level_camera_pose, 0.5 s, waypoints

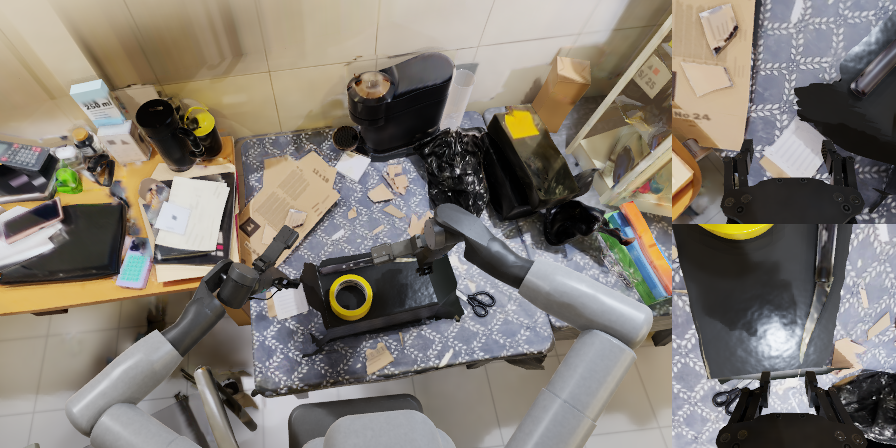R 184 1065 408, -8 99 13, -21 -15 97, 35. L -155 1115 399, 24 88 41, 82 4 -57, 71. Camera 1250, -2 90 44, 100 2 0
R546766352492599513479485597035 L461779350524588541582504443071

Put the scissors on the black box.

R583769347491599512481487597036 L477773311549587511533494406072
